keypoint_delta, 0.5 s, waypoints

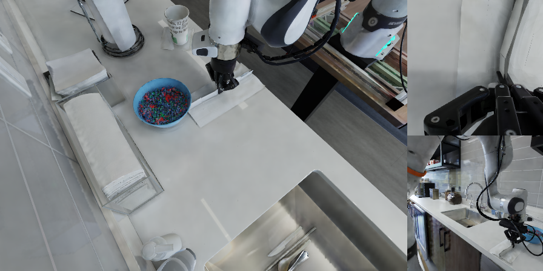R 54 555 452, -1 100 1, 67 1 -75, 2. Camera 739, 0 90 45, 100 0 0

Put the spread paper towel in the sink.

R506493501506500495500500501
